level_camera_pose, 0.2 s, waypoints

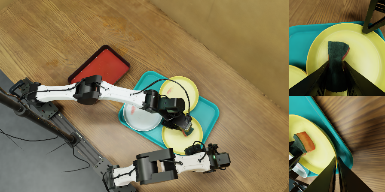R 197 1275 147, -13 93 33, 33 36 -87, 3. L 163 1273 268, 57 76 -33, -53 3 -85, 34. Camera 1301, 0 95 31, 100 0 0
R549819287487593533533536413003 L541818317557576467447503415034

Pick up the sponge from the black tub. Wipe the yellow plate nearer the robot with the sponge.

R549819287487593534532536412000 L542809317559574468447505415000
